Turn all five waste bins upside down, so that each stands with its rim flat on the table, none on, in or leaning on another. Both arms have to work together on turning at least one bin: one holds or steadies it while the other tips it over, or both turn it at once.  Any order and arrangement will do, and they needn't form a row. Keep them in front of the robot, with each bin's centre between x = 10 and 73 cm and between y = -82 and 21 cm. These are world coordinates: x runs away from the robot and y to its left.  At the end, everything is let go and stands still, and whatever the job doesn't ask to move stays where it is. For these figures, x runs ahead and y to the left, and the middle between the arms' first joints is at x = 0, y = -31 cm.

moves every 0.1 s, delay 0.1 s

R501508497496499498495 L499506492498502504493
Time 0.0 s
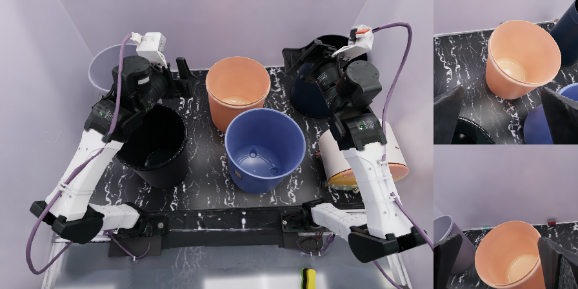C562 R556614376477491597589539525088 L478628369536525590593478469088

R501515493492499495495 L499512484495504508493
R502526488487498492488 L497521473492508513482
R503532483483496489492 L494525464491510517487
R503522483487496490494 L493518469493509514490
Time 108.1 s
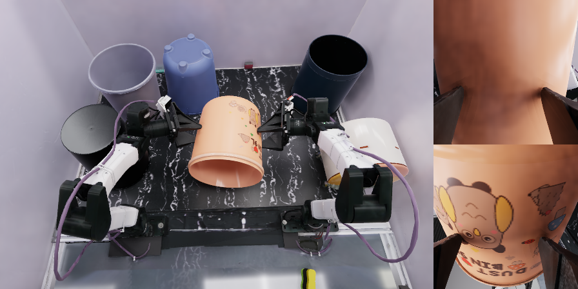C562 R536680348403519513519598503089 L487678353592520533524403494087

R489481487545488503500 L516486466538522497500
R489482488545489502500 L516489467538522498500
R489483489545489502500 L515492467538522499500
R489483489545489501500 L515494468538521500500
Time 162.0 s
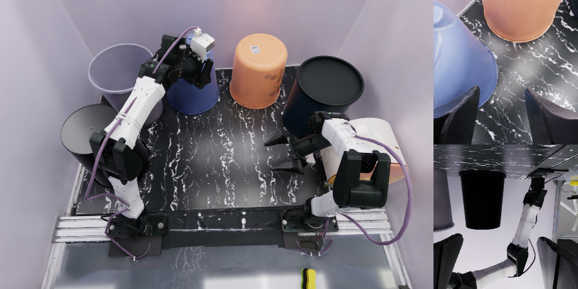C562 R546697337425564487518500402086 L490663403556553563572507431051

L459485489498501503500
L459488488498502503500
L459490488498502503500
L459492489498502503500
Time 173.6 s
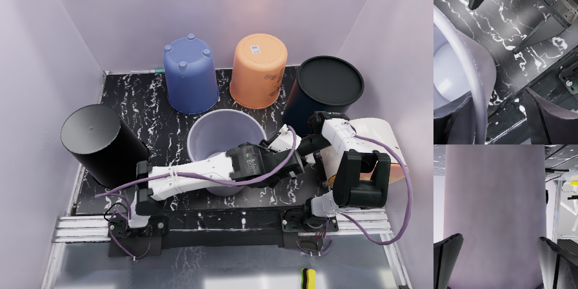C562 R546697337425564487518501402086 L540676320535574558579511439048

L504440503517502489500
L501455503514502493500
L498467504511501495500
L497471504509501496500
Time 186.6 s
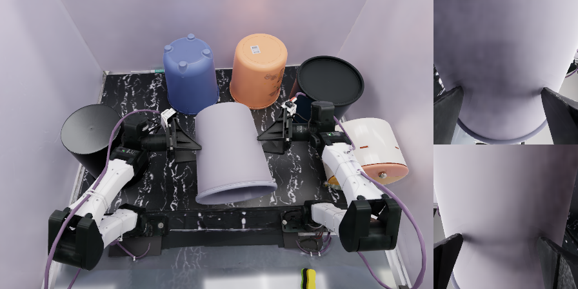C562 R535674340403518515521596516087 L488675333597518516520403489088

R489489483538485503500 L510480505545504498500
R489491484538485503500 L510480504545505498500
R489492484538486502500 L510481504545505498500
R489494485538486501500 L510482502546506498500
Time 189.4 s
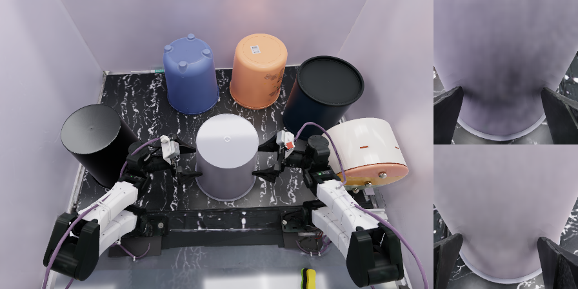C562 R533695334402509518518501598087 L487695333597506522522498402088

R498502501503497501500 L505497498506505498500
R498502500503497501500 L505496498505505498500
R498502499502497501500 L505496497504505499500
R498502499501497501500 L505496496504505499500
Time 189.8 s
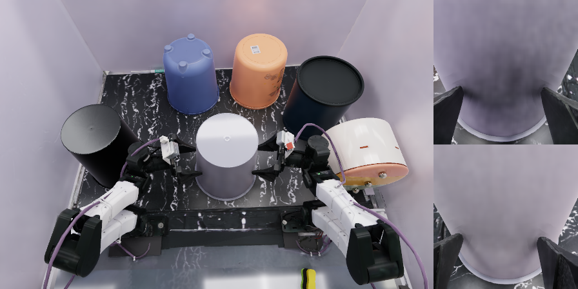C562 R533695335402508518518499598086 L487695334598505522522500402088

R498501498501497500500 L506496496504505499500
R498501498501497500500 L506496496504505499500
R498501498501497500500 L506496496504505499500
R498501498500497500500 L505496495503504499500
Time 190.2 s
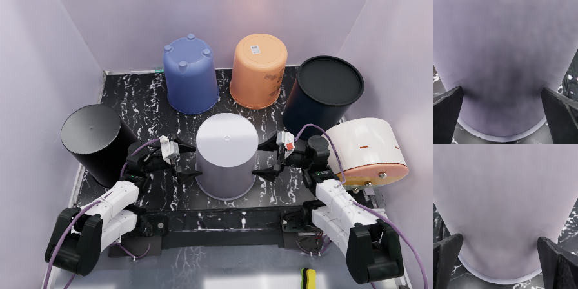C562 R533695335402508518518498598086 L487695334598505522522500402088

R498501498500497501500 L505496495503504499500
R498501498500497501500 L505496495503504499500
R498501498500497501500 L505496495503504499500
R498500497501497500500 L505496495503504499500
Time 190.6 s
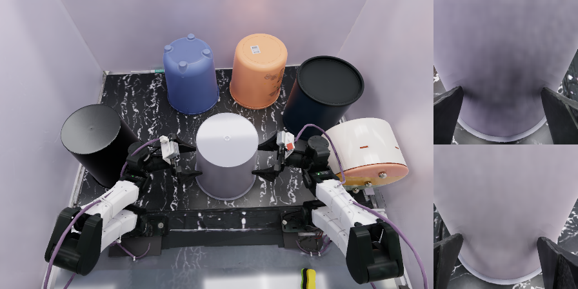C562 R533695335402508518518498598086 L487695334598505522522500402088

R498500497501497500500 L505496495503504499500
R498500497500497500500 L505496495503504499500
R498501497500497500500 L505496495503504499500
R503501498500497500500 L500496496503504499500
R508501499500497500500 L496496498503504499500
R516499499499498500500 L487494499503503499500
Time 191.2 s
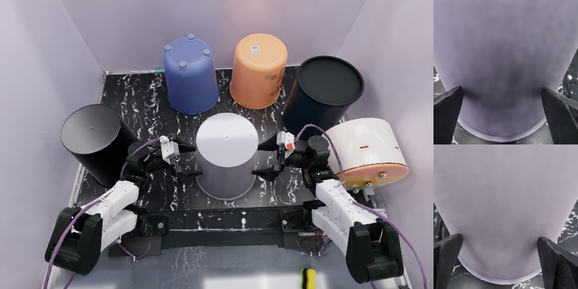C562 R533696335402507517517497599086 L487695334598505521521500402088

R523496499498501500500 L479492501
R529484502500508500500 L471485505502494500500
R530470502502514500500 L468478504501489501500
R528460504502518499500 L470471504499485502500
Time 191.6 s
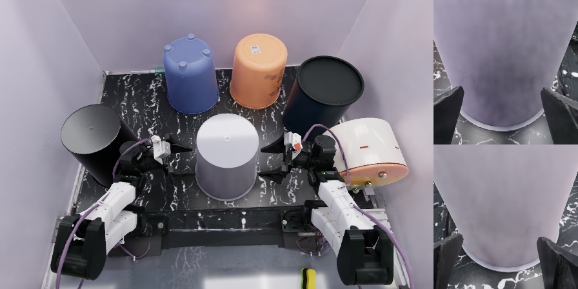C562 R540695334402508519520501598086 L481693333598503520520500402088

R526457506499521498500 L471468507497482502500
R522457511495523497500 L475468511494479504500
R520459516491526495500 L477472514490476504500
R519462519490529494500 L479472515489473506500
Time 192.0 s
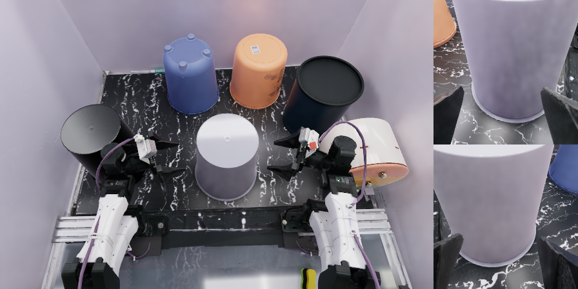C562 R546681334407507535535495594086 L473681333594502533533504406088

R519462521490531492500 L478472517490470508500
R521463520491532492500 L474473516490468509500
R523462518491533491500 L471474514490467511500
R526467518492532492500 L466475509491467511500
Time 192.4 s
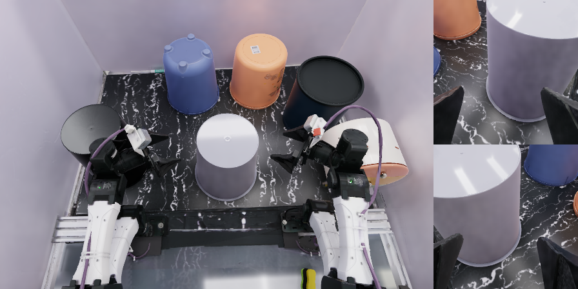C562 R549667337417515553554497584086 L468669335585509553553500415088

R526473517492530493500 L462474506491467512500
R523487515494523495500 L466483504493472510500
R518495513495517497500 L473492504494478509500
R515497511498513498500 L478501505495483507500
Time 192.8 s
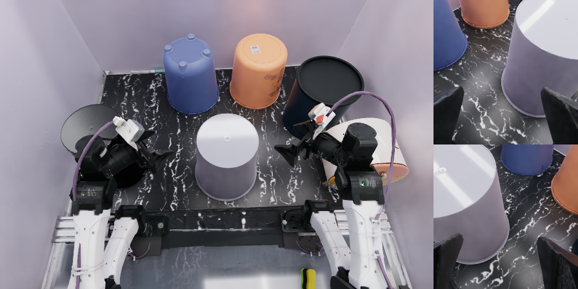C562 R553660339429523567568498573086 L462659335570518569570500429088

R512494510500510499500 L481500505496486507500
R509490509502508499500 L483492505499487507500
R508489509503506499500 L485488505501489506500
R507489508504505499500 L487491507502491505500
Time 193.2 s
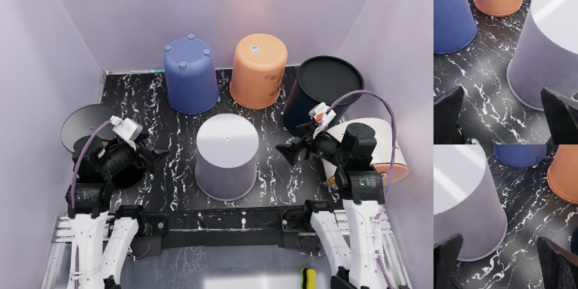C562 R555662339433527570572501569086 L459660334563524574577498436088

R505491506503503499500 L488496508501492505500
R503494504503502499500 L490496508501493504500
R502495503 L490495509502494504500
R501497502 L491494508502494504500
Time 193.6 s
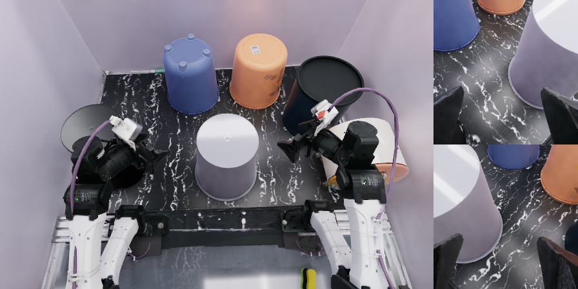C562 R556660341436526572575499567086 L458660333561525575578498437088

R500498501 L491493508503495504500
R500498500 L492494508503495503500
L494496505502497502500
L496498504501497501500
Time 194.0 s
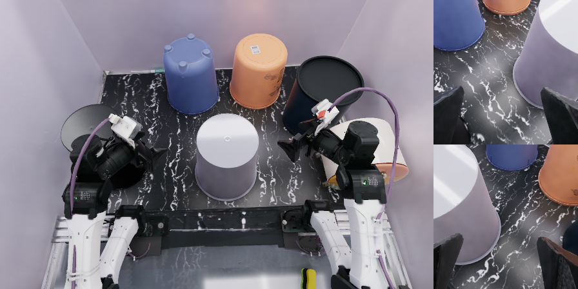C562 R556659341436526573575498566086 L457659335558526577580500440088

L498498502
L499498501
hold
L502498499
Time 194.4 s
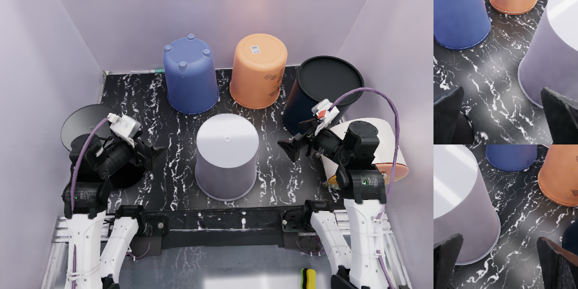C562 R556659341436525573575498566086 L455659336556526579582502442088

L502499499
L502499499
hold
hold
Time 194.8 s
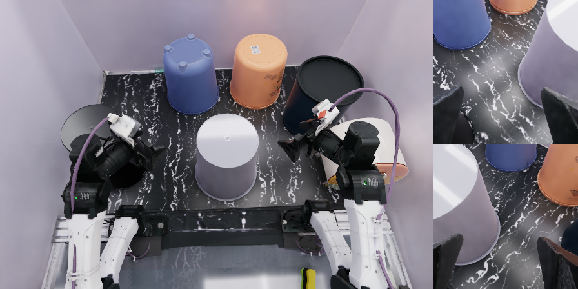C562 R556659341436525573575498566086 L455658336555526579582502442088

hold
hold
hold
hold
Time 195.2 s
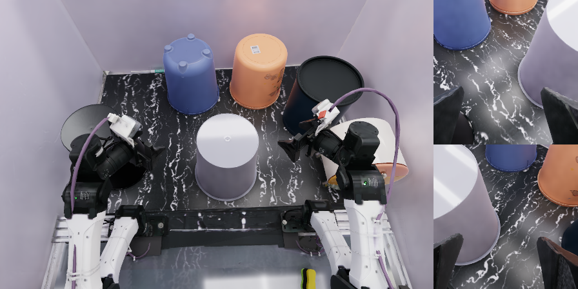C562 R556659341436525573575498566086 L455658336555526579582502442088

hold
hold
hold
hold
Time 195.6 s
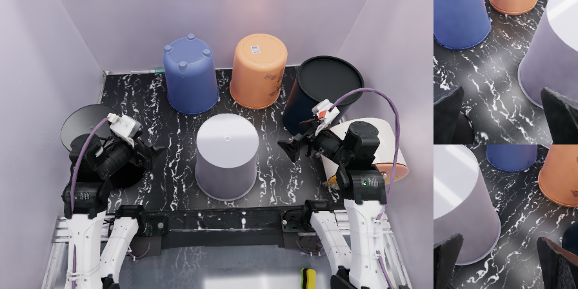C562 R556659341436525573575498566086 L455658336555526579582502442088

done
